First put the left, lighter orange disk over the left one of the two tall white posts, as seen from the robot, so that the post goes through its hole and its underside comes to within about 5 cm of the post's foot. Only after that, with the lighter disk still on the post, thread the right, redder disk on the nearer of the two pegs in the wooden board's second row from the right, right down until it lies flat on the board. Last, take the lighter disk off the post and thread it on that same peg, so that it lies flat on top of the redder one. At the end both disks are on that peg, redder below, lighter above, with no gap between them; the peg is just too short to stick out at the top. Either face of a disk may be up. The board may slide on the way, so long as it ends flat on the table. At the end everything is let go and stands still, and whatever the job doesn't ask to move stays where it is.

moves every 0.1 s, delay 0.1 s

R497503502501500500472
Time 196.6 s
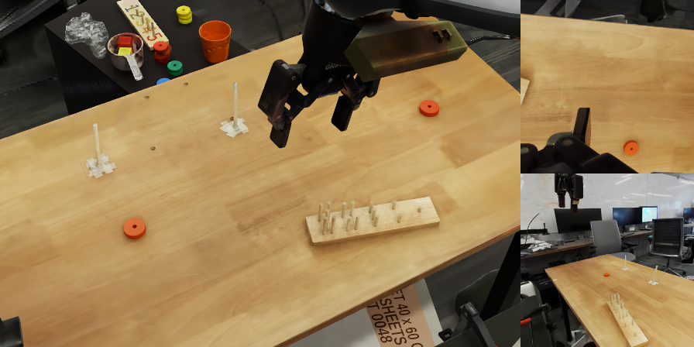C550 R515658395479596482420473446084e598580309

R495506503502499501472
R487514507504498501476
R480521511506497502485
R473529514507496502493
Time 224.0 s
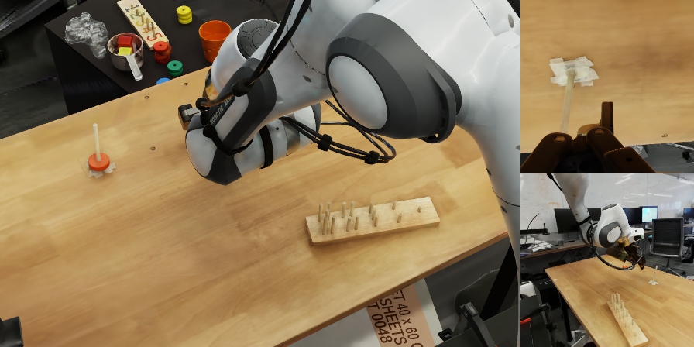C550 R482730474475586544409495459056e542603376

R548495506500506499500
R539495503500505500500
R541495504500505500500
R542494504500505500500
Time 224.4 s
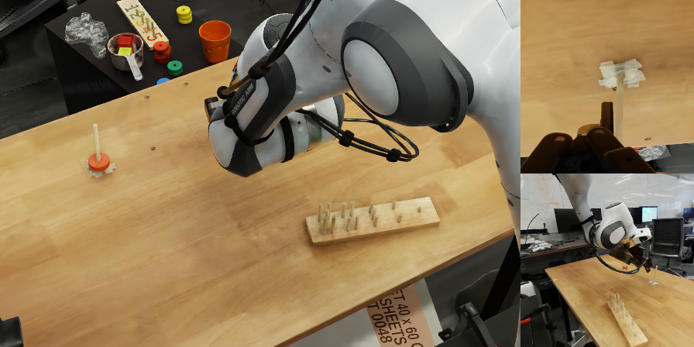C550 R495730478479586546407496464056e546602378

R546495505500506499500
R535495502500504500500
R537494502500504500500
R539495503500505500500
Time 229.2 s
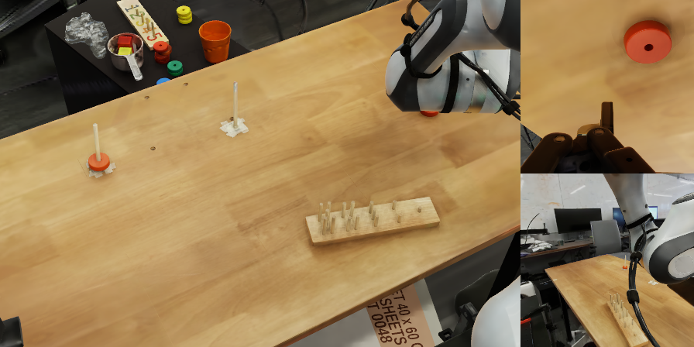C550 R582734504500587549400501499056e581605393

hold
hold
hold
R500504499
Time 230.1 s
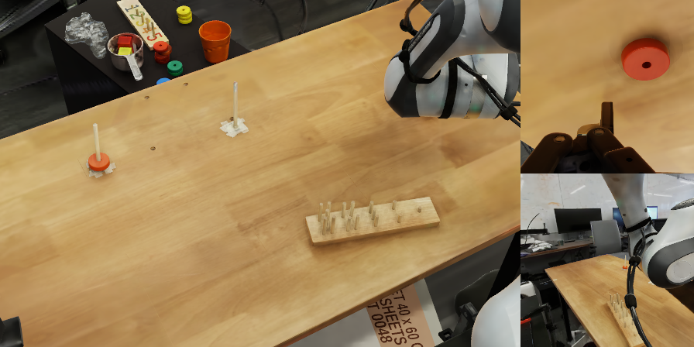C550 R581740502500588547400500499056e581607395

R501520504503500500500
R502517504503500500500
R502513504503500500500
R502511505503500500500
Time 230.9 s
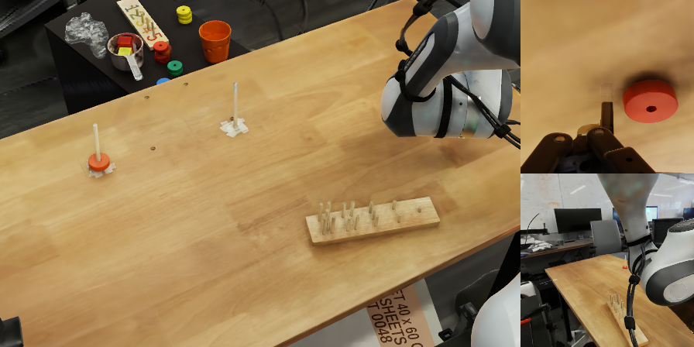C550 R581748502500588548400500499056e582612399

R501506504
R502504504
R502501504
R502500503
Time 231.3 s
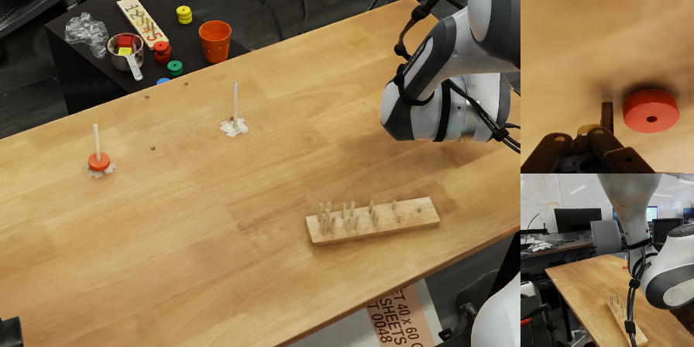C550 R581750502500588548400500499056e582614400

R502499503
R501499503
R501500502
hold
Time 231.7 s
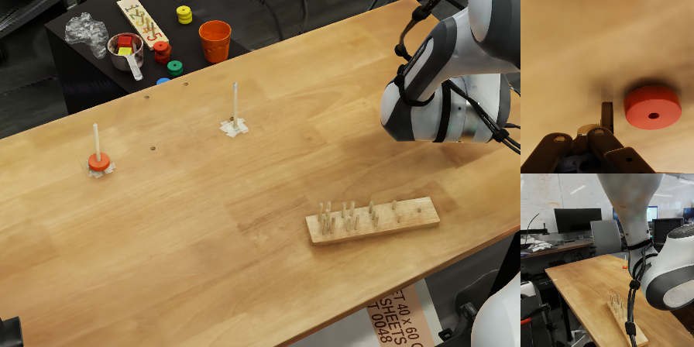C550 R582750503500587549400500500056e582614400

hold
hold
hold
hold
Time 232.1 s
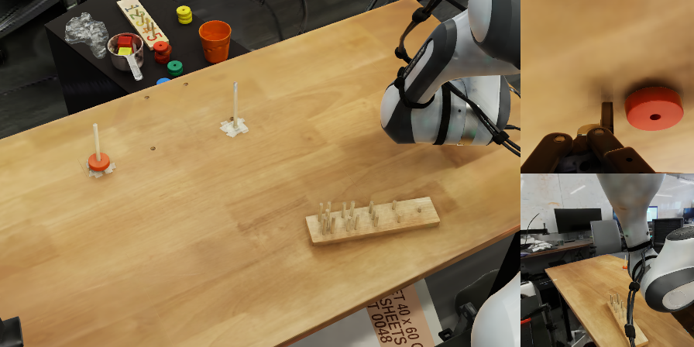C550 R582750503500587550400500500056e582615401

hold
R500499500500500500460
R500499500500500500460
R500500500500500500460
R500500500500500500460
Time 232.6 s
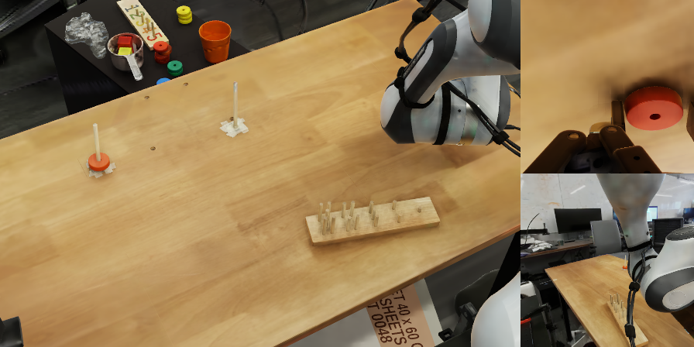C550 R582750503500587550400500500040e582615401

R501500499500500500463
R501500499500500500464
R500500499500500500464
hold
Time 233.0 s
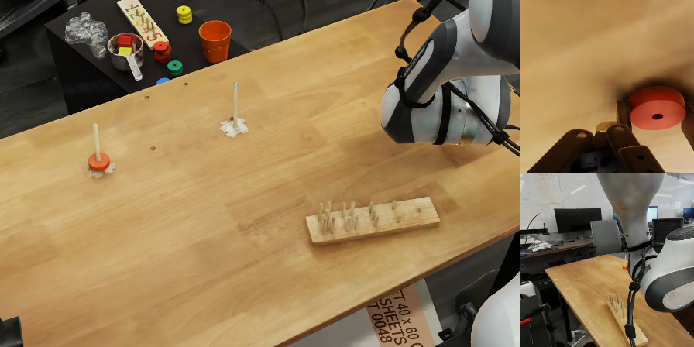C550 R582750503500587550400500500037e582615400

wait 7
R501496499
R501492499
R500484499500499500490
R500475498
R498463491499497499490
R496455482499496498490
R492459465497496498490
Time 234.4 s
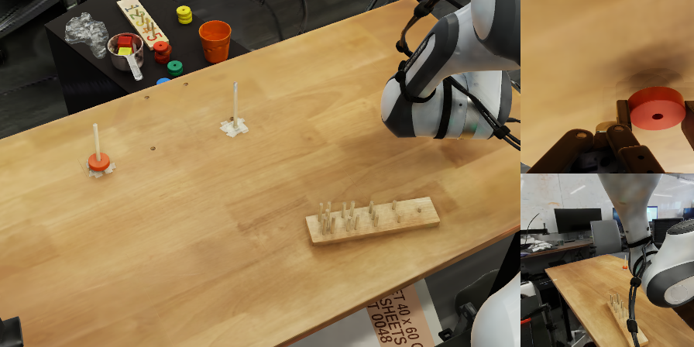C550 R581745505500585552400500499037e582612399

R488466452496496498490
R487476449496496498490
R486482445496496498490
R487484444498496498490
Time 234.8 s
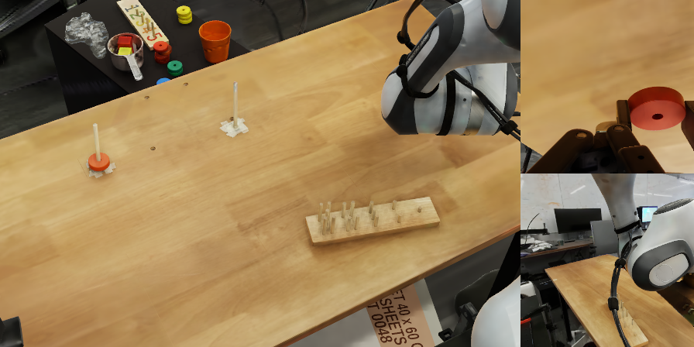C550 R578736497499586551400501495037e581603392

R488485443499496498490
R492487454499497498490
R492486454499497498490
R491485453499497498490
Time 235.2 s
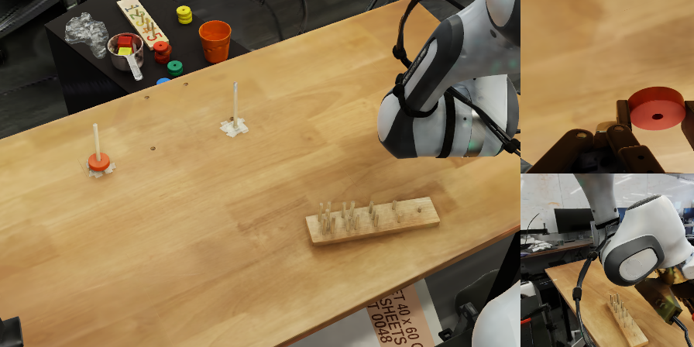C550 R574735484497586550400502492037e579597386

R490484449499497498490
R493485458499498498490
R492484456499497499490
R492484455500497500490
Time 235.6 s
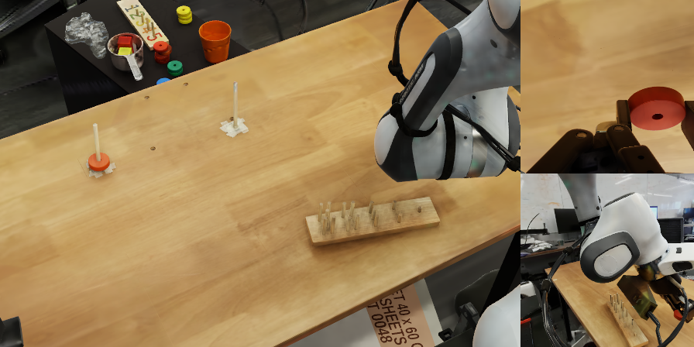C550 R570733472496587550401503488037e578593381

R491484450500496500490
R488485446500495501490
R486485444499495501490
R487485448499495502490
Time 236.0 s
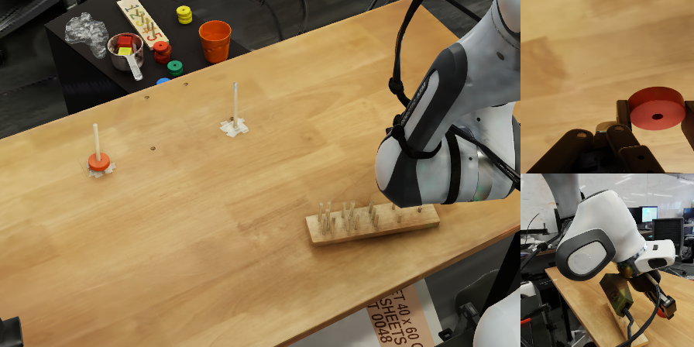C550 R566731460494587550401503484037e577589375

R488486451500496502490
R490487456500498502490
R492489460
R493490468500500502490
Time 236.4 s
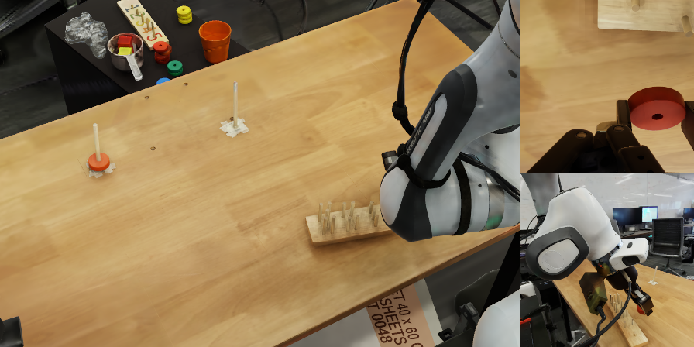C550 R562730447491587549403502478037e578585369

R494492474
R494493479
R494495482
R494495484
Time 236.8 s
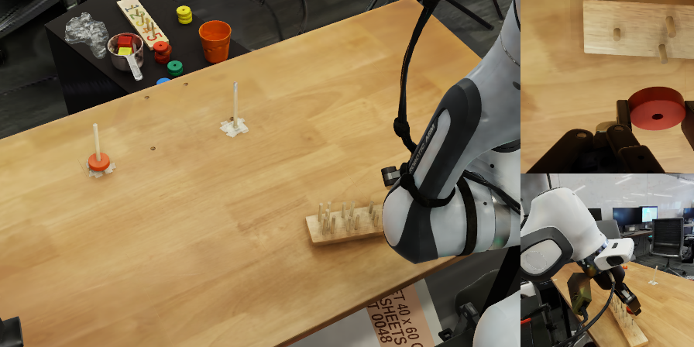C550 R561730440490587549403502476037e577584367

R494495486500502502490
R495495488500503502490
R496497490500503502490
R497499491500503501490
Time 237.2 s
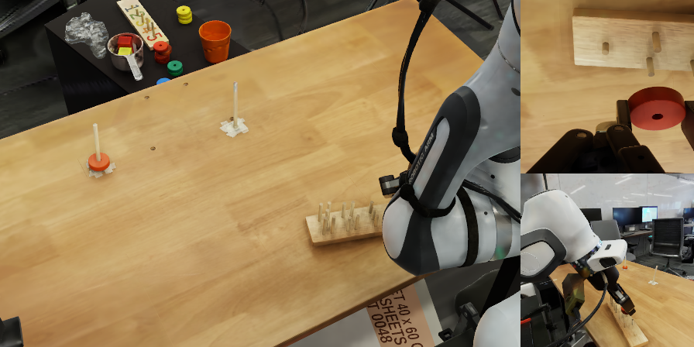C550 R560730437489587548403501475037e577584366

R497499493500503501490
R498499495500503501490
R498499497500503501490
R499498498500503501490
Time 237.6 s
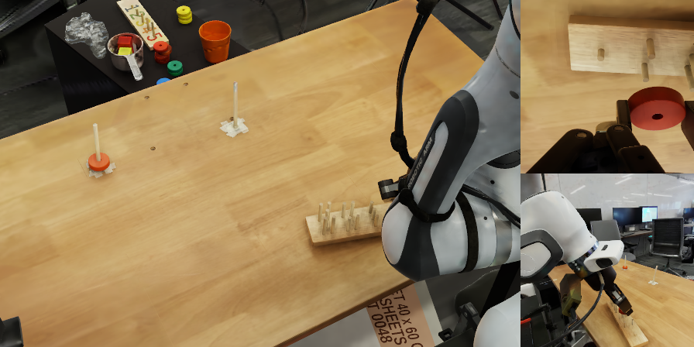C550 R559731435489587548403501475037e577584366

R499498498500503501490
R498498498500503501490
R498498498
R499499499
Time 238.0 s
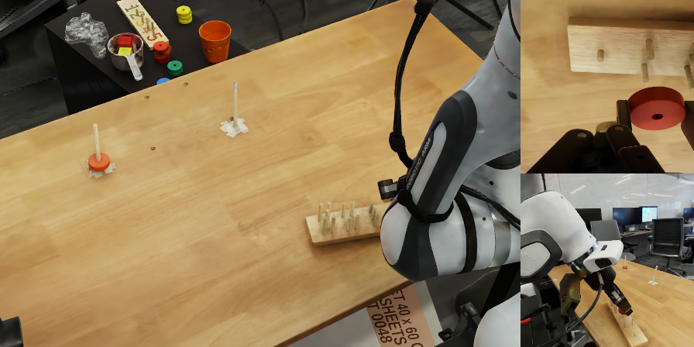C550 R559731435489587548403501477037e576584366

R500498499
R501498500
R502498500
R502498500
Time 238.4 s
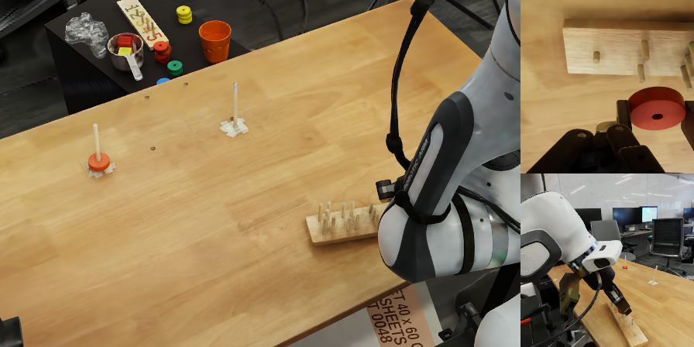C550 R559730435489587549402500478036e576584366

R501498500
R501498500
hold
hold
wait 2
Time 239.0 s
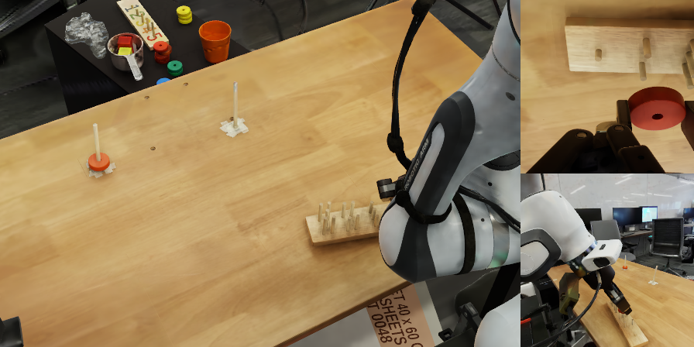C550 R559730435489587549402500478036e576584366

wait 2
R500503501
R500504502
R499507503
R499511504
R499514504
R499516504
R499518505
R498518507
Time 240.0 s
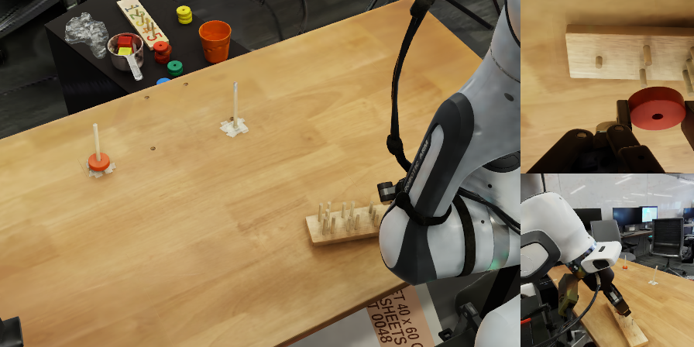C550 R559731434490587548402500478036e575584367

R497518508
R496517509499499501490
R496514508
R496511508
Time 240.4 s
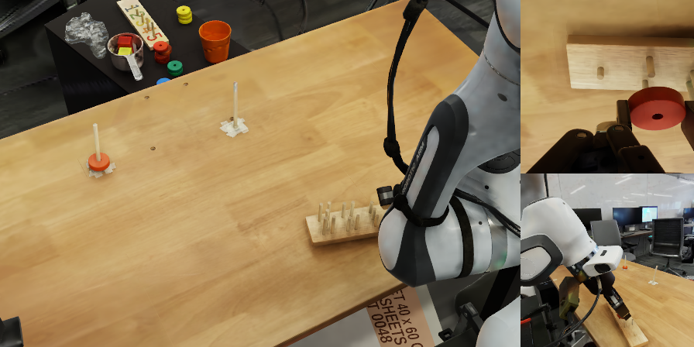C550 R560734434490588546402501478036e574586369

R497509508
R496508508
R496507507
R497507507
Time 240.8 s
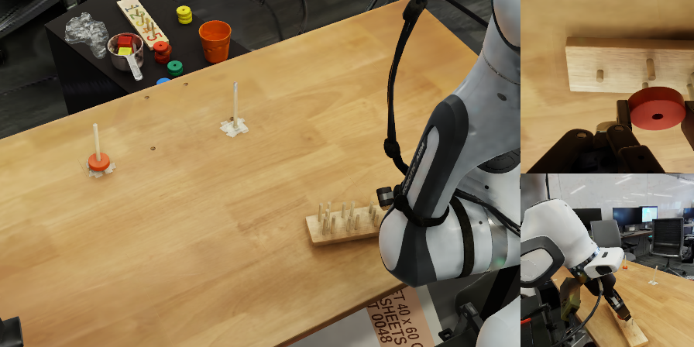C550 R559735434490588546402501478036e574586370

R498507506
R499506504
R500504503
R501502501
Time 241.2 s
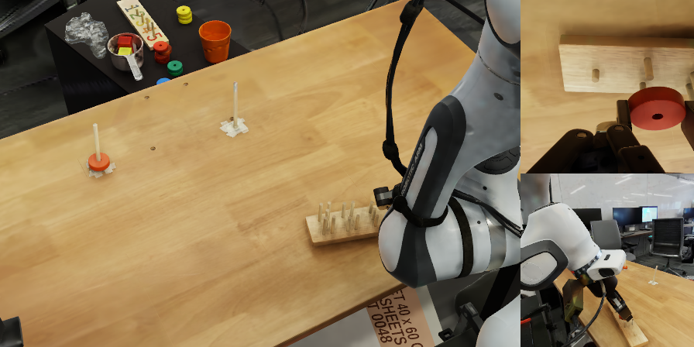C550 R558737436489588546403500477036e574588373

hold
R501498500
R500497499
R500497499
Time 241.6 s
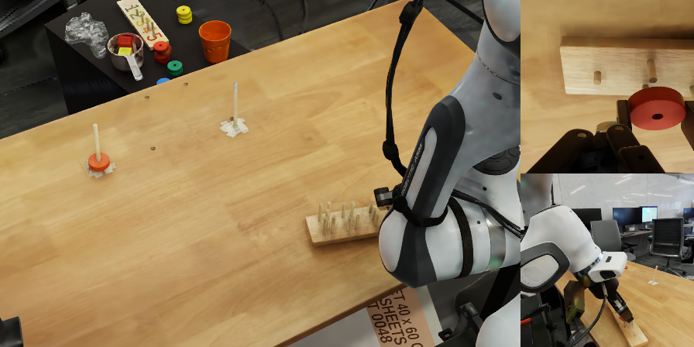C550 R559737436489588546403500478036e574589374

R499497499
R499497499
R499497499
R499497499
R499498499
R499498498
R500499498
R500499498
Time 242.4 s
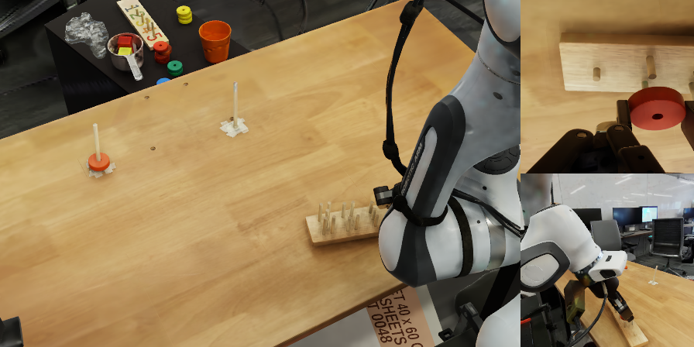C550 R558737436489588547403500477036e574589374

R501500497
R501500497
R501501497
R501501498
hold
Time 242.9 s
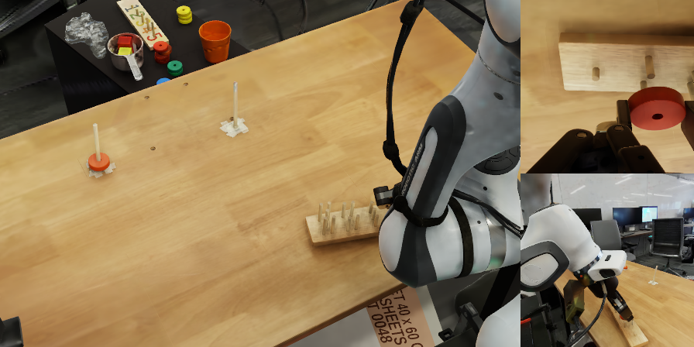C550 R558737436489588547403500477036e574588374

hold
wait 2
R501501500499501499490
R500503500498501499490
R500504501497501499490
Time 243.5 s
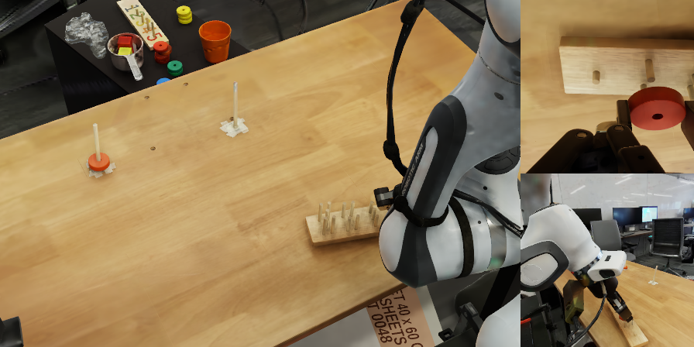C550 R559737435489588546403500478036e574588373

R500505502496500499490
R499506503496500498490
R499506505496500498490
R499505506
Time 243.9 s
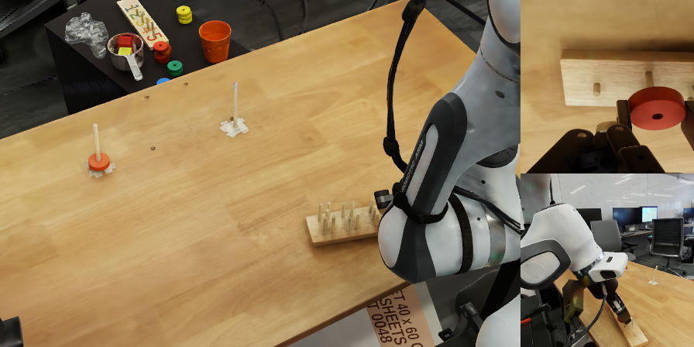C550 R559738434490590542402500478036e574588372

R498505506
R498504506
R498503506
R498503506
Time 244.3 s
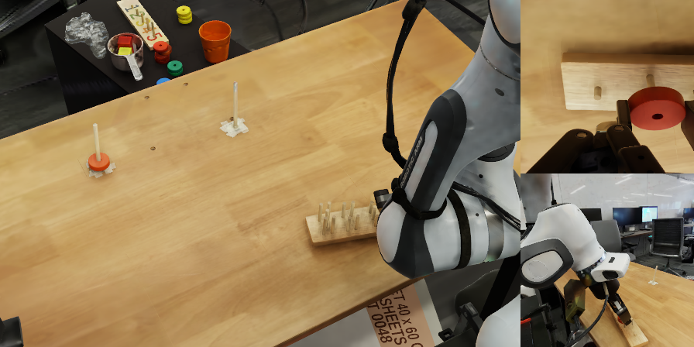C550 R559739434491591540402499478036e574587372

R498503506
R498503505
R499504503
R500504502
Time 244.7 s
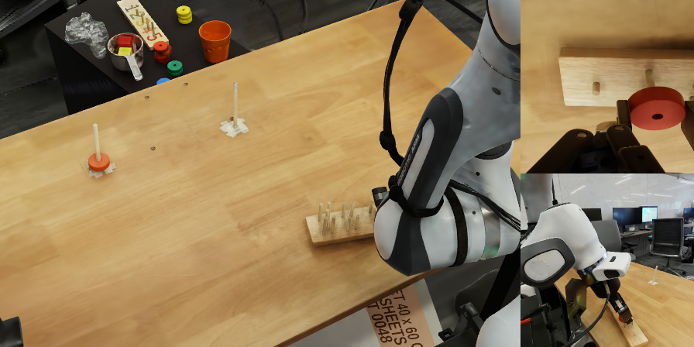C550 R559739435491591540402500479036e574587372

R501504501
R502504501
R502502501
R502501501
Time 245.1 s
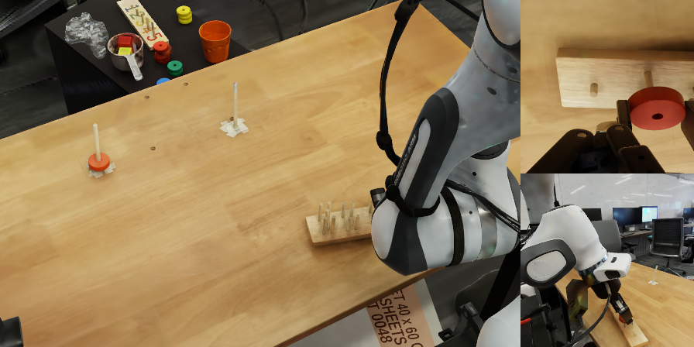C550 R558740436491591540403500478036e573588373

hold
hold
hold
hold
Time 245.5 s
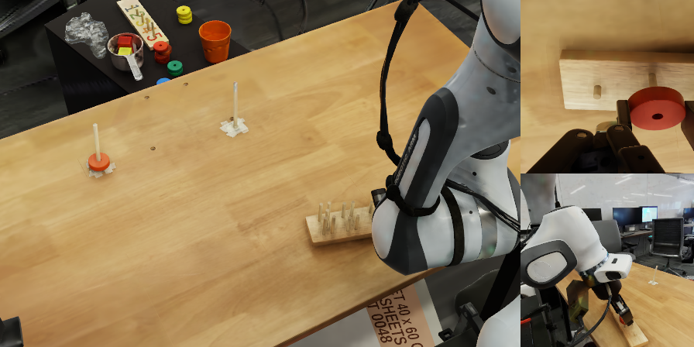C550 R559740436491591540402501478036e573588373

hold
hold
hold
hold
hold
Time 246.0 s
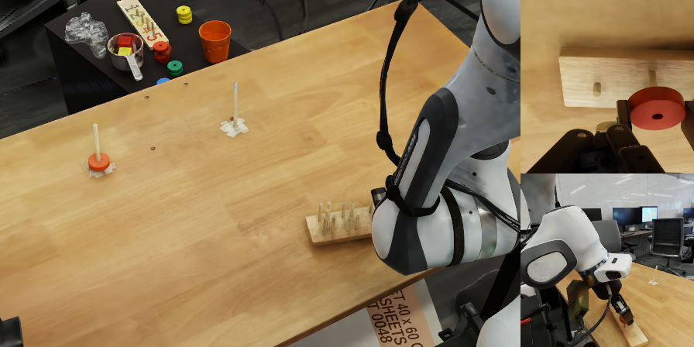C550 R559740436491591540402501478036e573588374

R500501498
R500503498
R500504497500500501490
R500506497
R500506497
R500507498
R500506498
